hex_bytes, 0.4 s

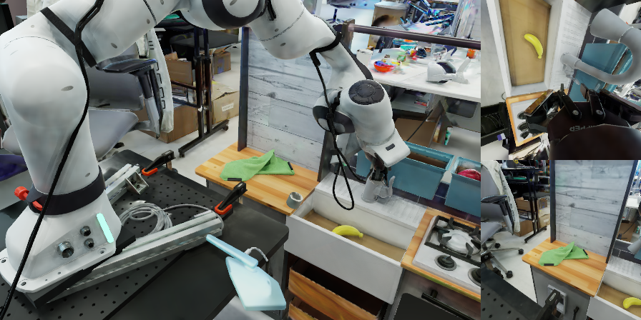R 404 584 851, 40 85 33, 35 -48 81, 42. Camera 722, 0 53 85, 100 0 0

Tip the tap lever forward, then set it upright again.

78D8929817AE8588C281F
